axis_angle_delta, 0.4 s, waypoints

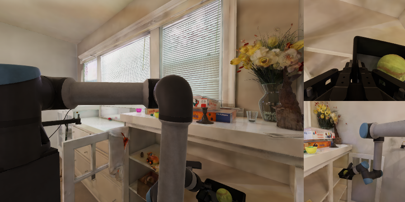R 534 -416 -310, 70 -35 -62, -24 -94 26, 8. Camera -119 -448 148, 90 44 -3, 44 -90 -1

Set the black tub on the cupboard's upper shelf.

position: 12.9 -3.7 -2.0; rotation: 0.80 -0.29 0.52 0.3; gripper: 0.0
